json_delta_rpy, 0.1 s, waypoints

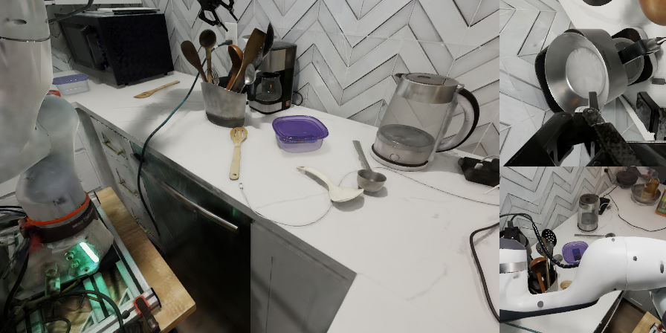R 666 187 329, 54 -38 -75, -62 42 -66, 38. Camera 48 -600 413, 55 61 -58, 74 -67 0

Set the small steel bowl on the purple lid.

{"arm": {"position": {"x": 23.1, "y": -9.4, "z": -20.7}, "rotation": {"roll": 1.0, "pitch": 0.2, "yaw": -0.3}, "grip": 0.45}}
